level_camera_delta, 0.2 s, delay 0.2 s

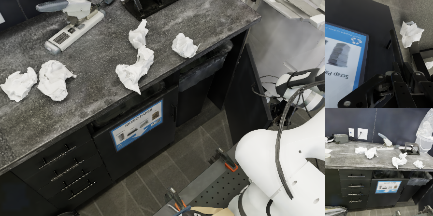R 515 1232 679, -33 93 -14, 39 0 -92, 13. Camera 942, 0 85 53, 100 0 0

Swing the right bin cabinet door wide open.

R496501495500496502487
